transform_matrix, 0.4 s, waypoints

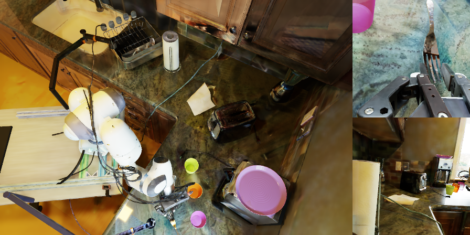R 372 -447 25, 7 -63 -77, -90 -37 22, 28. Camera 375 -519 1281, 5 45 -89, 100 -7 2
matrix: 0.425 -0.903 0.072 0.372 -0.680 -0.370 -0.632 -0.447 0.597 0.220 -0.771 0.025; gripper: 0.028

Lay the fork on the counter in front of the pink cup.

matrix: 0.429 -0.900 0.076 0.375 -0.678 -0.377 -0.631 -0.445 0.596 0.219 -0.772 0.021; gripper: 0.000
